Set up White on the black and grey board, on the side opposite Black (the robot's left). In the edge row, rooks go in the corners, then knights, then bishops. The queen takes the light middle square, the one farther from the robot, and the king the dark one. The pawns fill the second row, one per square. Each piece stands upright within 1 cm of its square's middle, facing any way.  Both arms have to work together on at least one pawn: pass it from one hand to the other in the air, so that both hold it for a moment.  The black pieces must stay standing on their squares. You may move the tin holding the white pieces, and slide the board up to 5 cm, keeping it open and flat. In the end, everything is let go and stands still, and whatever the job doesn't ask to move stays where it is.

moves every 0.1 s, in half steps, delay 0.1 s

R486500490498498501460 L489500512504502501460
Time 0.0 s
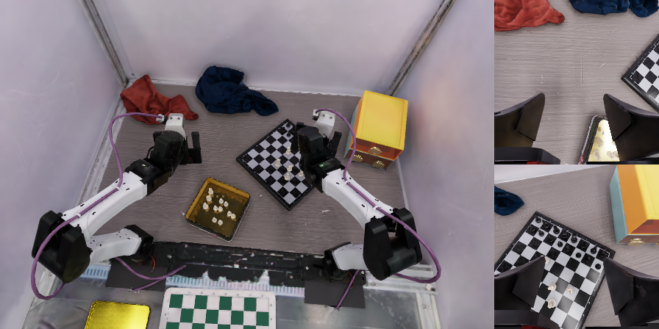C561 R564705391531541586595498468086 L457709385510550586599491494087

R472500482498496501460 L478500521506504502460
R442508454484488504465 L462486552524522504460
R417512431474484506492 L454466581542540507486
R397504411463476507495 L447462594552548507491
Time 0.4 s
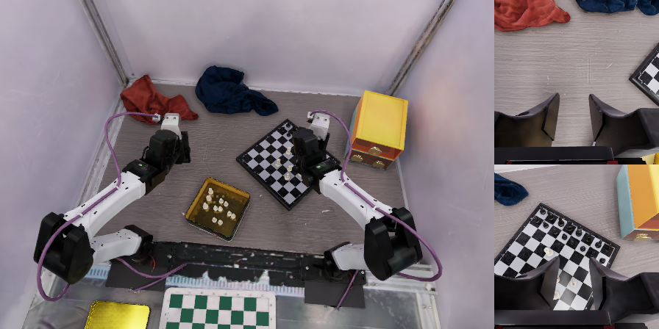C561 R559709388526546585596496473043 L451711387510550586599493493040

R384486406460470510500 L449458594556550508500
R376476406455464513500 L468464576546544506500
R375484401449458512500 L481466559538536504500
R374498397441454503500 L495462542532528502500
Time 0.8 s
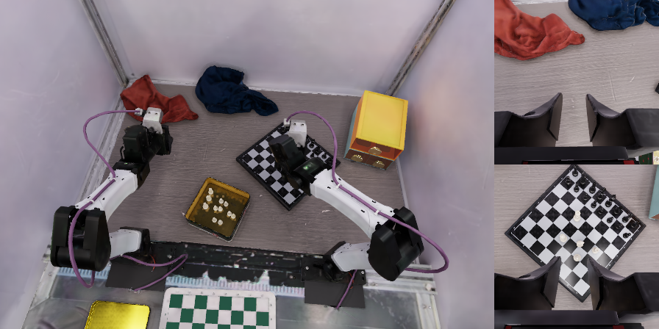C561 R539708375508562578600496492040 L437713399519538590598497481035

R375508393436452498500 L502464533526522503500
R373508391436450494500 L499472527520516501500
R376504389438450490500 L494478523516512502500
R375504393443452489500 L497478520514510502500
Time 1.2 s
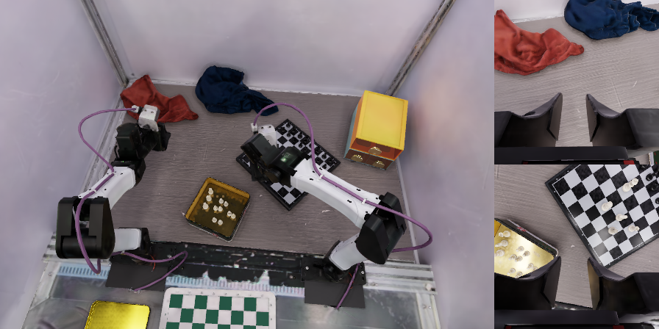C561 R518708362491581558598497519040 L435712403526532591596499473035

R372508396447454488500 L502474515512508501500
R386546413454458486500 L507472514512508501500
R399578426460460486500 L505470512512506501500
R441600449470470488500 L505470514512504501500
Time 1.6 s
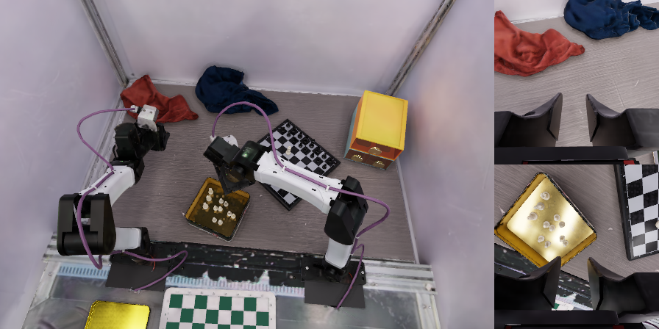C561 R496713349485593533591500542040 L435712404528531591596499471035

R466598471482478491500 L503472513513504499500
R482572489492488500500 L503472513511504499500
R488556497498492501500 L501478511508502500500
R490542499499494502500 L500484508
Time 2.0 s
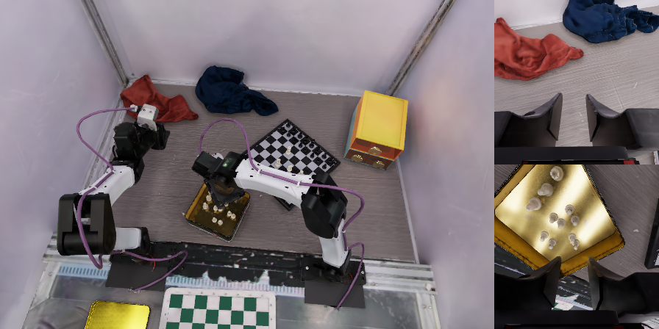C561 R492728343489597521587499550040 L435711405529528591595500470035

R490536499501494502500 L500486506
R494530498 L501490504
R496526499500494500500 L501496502
R496518499
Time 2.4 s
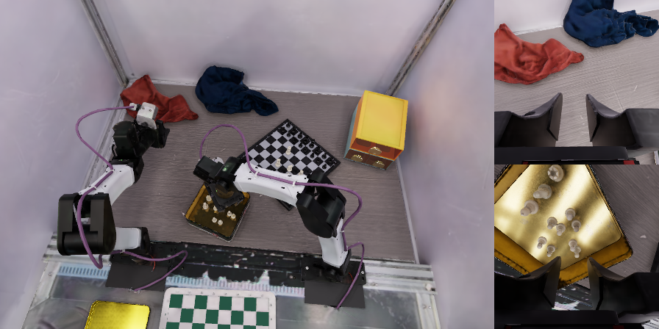C561 R492733343488597521587500550040 L435709406529527592595501469035

R494510498
R499508498
R499506498
R501506498
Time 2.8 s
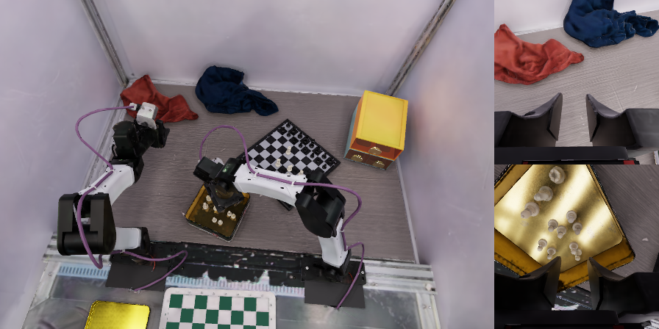C561 R491734344487597521586500551040 L435709406529526592595501469035

R501506498
R501506498
R501504498
R499502498
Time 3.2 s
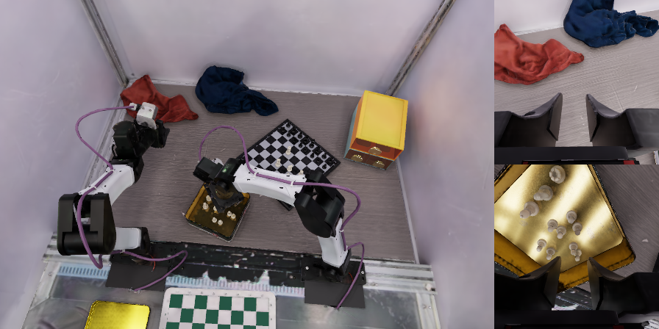C561 R491735343488597521586500552040 L435709406529526592595501469035

hold
hold
R499510498
R497520497
R497526497
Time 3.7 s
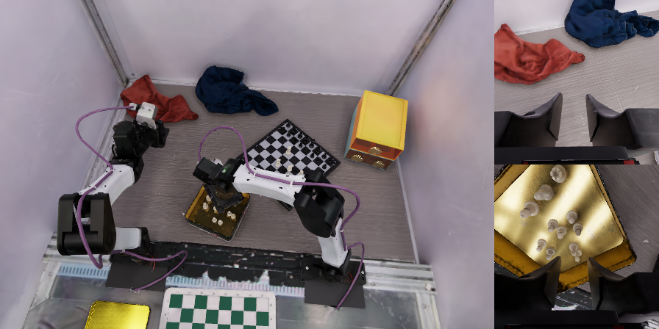C561 R491736343488597520585500552040 L435709406529527592595501470035

R494528500
R494524500
R496520501
R498512501
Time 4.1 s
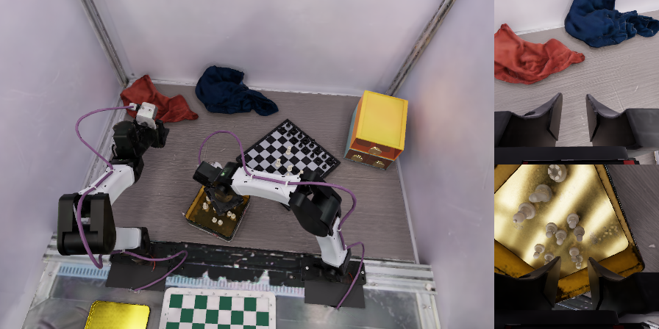C561 R491740343488597520585499553040 L435709406529527592595501470035

R498504501
R495500503
hold
hold
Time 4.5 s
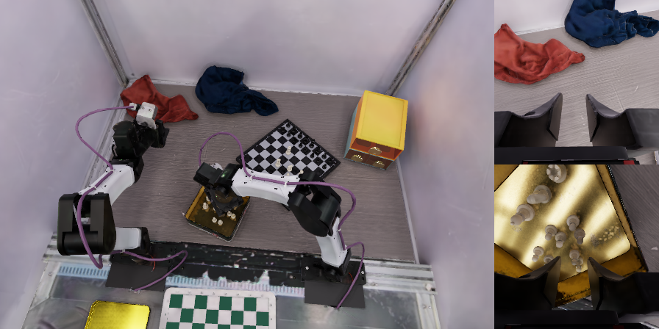C561 R491741343488597520585500553040 L435709406529527592595501470035

hold
hold
R500500500500502500460
R500500500500502500460
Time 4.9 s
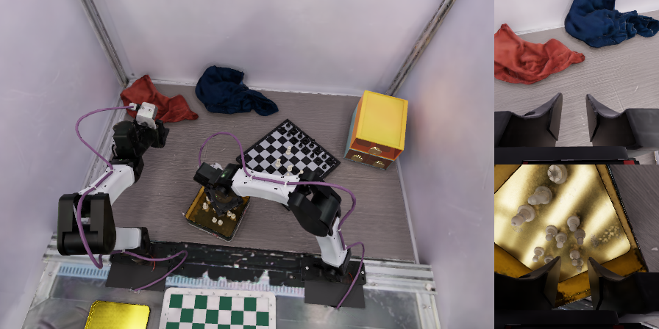C561 R491741343488597520585500553034 L435709406529527592595501470035

R500500500500502500474
R500500500500500500494
R500500500500500500494
R500500500500500500494
R500482500
R500466500
R512428501499510498494
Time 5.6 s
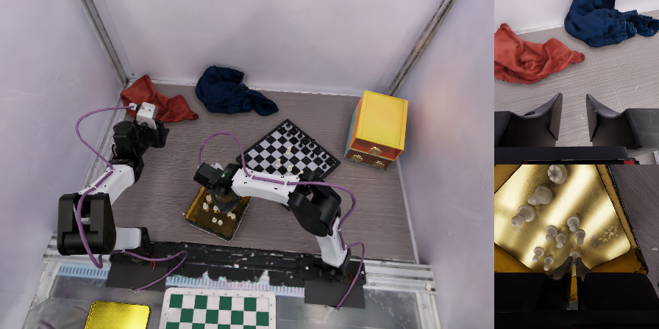C561 R491741343488597520585500553007 L435709406529527592595501470035

R520388501497518495494
R539374533500550500494
R565378560504576501494
R589410577504596501494
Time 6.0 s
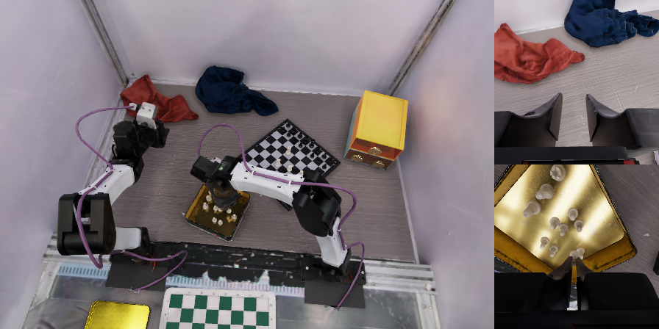C561 R491732344491598519589500545007 L435709406529527592595501470035

R602432591506608500494
R596448583508608500494
R588454577510608501494
R582454573510606501494 L517502496502504501500
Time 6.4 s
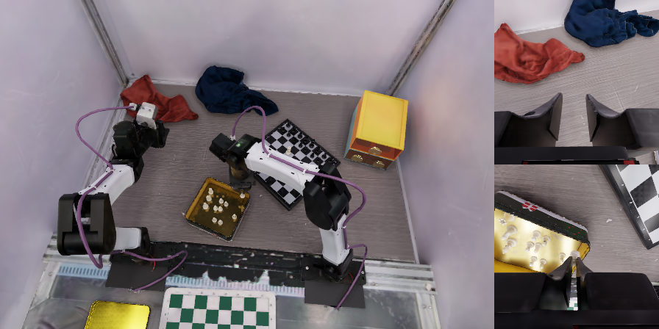C561 R505727356503598519600498497007 L435709406529527592595501470035

R580454573512608501494 L537506493502508499500
R584458574511608499494 L578506485507518498500
R587466572509608498494 L610508481511524497500
R590472573505606495494 L638514472514534493500
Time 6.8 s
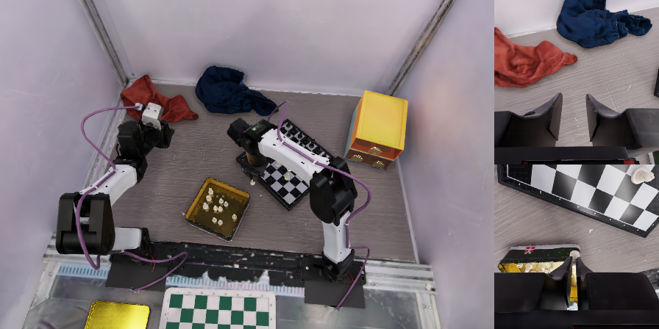C561 R515724366511598518586500449007 L442708405535525590593502464035

R594482574503606495494 L650526465513540491500
R595488572500594492494 L651530461511546490500
R594488568500582492494 L653524459513550489500
R580486556500560492494 L656520456514556485500
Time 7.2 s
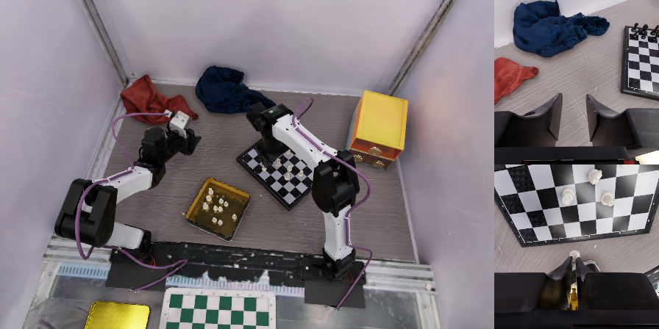C561 R527723378518598512552501415007 L466712401555522581582503443035

R567484544500540492494 L659516453514560485500
R553484528500522492494 L661512453513560483500
R542484521500512492494 L662500455515560481500
R539484516500506492494 L665486462516556477500
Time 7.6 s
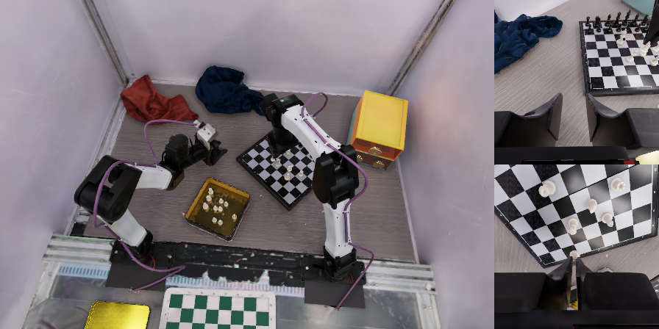C561 R534723386520598508534501406007 L490721394576520562563501422035

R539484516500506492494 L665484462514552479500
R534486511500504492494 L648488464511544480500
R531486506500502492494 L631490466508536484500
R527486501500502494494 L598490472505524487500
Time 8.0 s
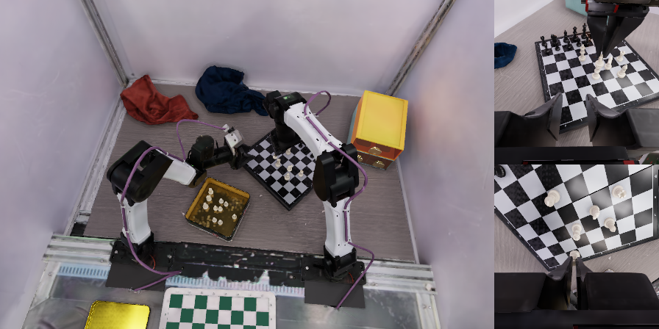C561 R536723388520598508532501405007 L516724390590512541541501409035

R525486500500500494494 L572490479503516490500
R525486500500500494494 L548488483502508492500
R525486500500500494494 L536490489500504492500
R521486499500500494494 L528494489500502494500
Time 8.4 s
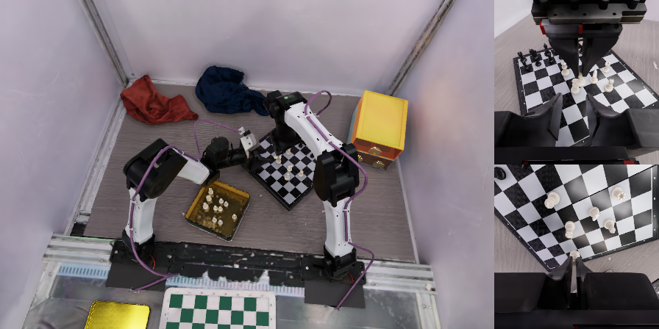C561 R537723388521597508531501405007 L527724387594509533533502406035

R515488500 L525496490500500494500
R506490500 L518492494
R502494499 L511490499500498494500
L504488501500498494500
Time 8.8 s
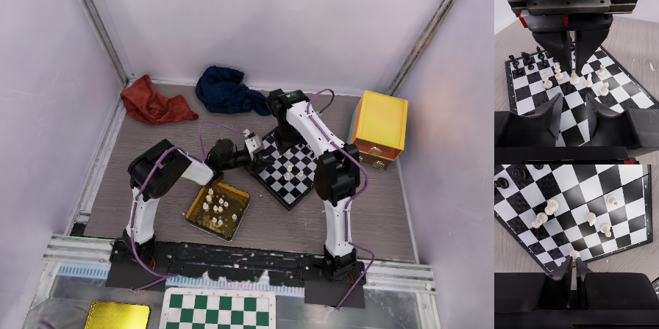C561 R540722388523597508531500405007 L531725385595509531531502405035

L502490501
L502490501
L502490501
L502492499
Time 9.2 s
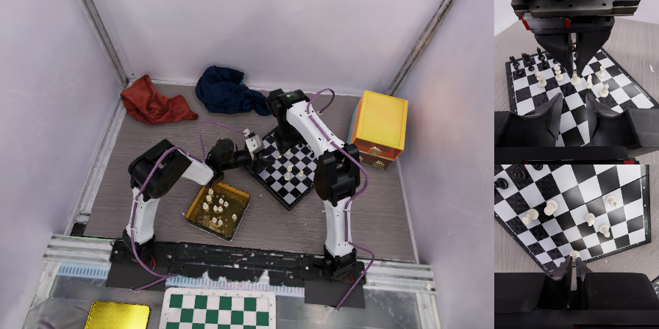C561 R540722388524597507532500405007 L531724386594508532532501405035

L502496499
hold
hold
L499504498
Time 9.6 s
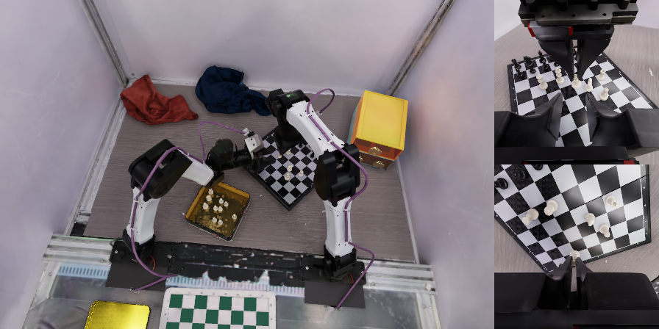C561 R540722388524597507532500405007 L531723386594506532532501405035

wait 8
L510504503
L524504504
L529506508
L535504509
L530500510
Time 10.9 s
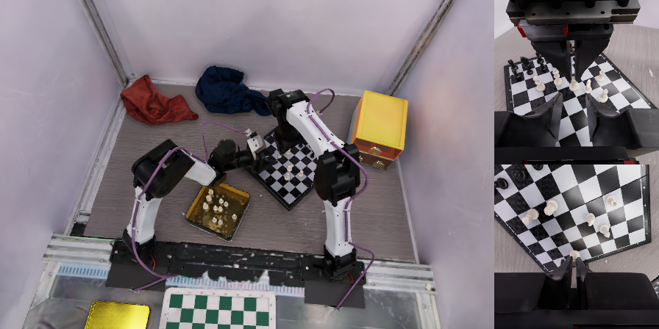C561 R540722388524597508532500405007 L534724386595506532532501405035

L526500511
L519502507
L513504505
L507504504
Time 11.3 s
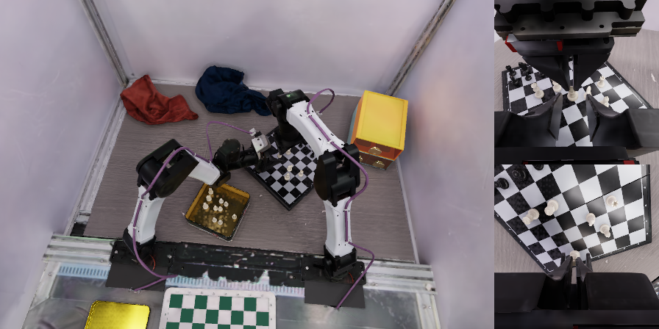C561 R540722388524597508532500405007 L537724387595505532532501405035

L505504505
L505502505
L505502503
L505502503
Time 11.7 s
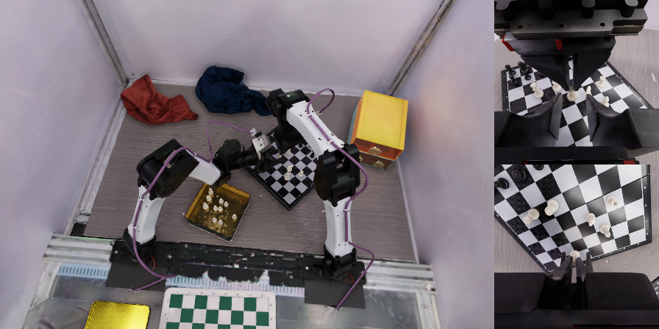C561 R540722388524597508532500405007 L537724387595506532532501405035

L503502503
hold
hold
hold
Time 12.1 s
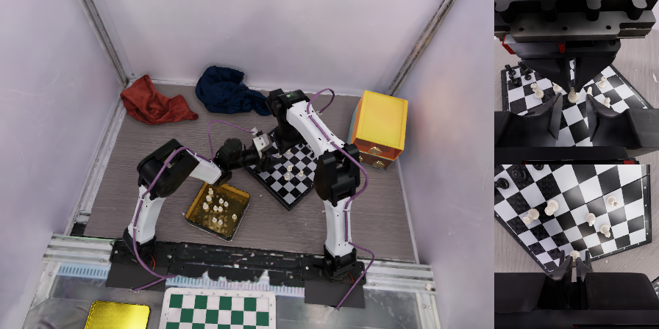C561 R540722388524597508532500405007 L538724387594507532532501405035

hold
hold
L500498500502500499466
L500498500502500499466
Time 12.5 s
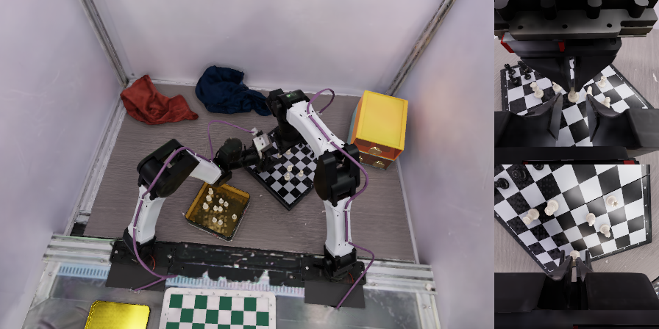C561 R540722388524597508532500405007 L538725387594507532532500405029

L500498500502500499479
L501498498502502499487
L501498498502502499487
L501498498502502499487
hold
